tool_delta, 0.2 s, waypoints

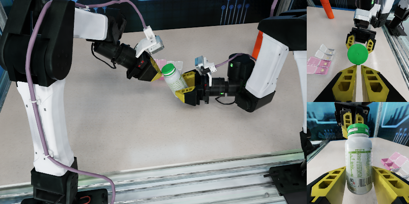R 77 548 621, -99 10 12, 12 0 99, 50. L 9 493 617, 80 59 3, 11 -10 -99, 9. Camera 620, 0 70 71, 100 1 0

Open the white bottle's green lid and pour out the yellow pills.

R501500500499499500485 L514498491500498499499
